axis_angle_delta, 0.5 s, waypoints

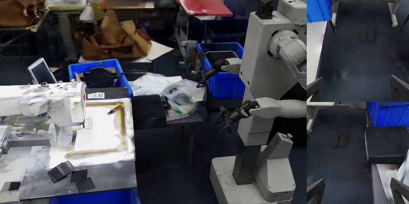R 370 -242 423, 80 1 -61, 1 -100 0, 89. L 360 243 409, 78 -3 -63, -2 -100 2, 89. Base. Head 0 29. Camera 905 1575 1540, -10 -82 -56, -99 13 0

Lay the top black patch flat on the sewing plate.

right rotation: 0.39 -0.71 0.58 0.1
left position: 0.0 0.0 0.0; rotation: 0.00 -1.00 -0.09 0.1
base: 2.5 0.0 0.0
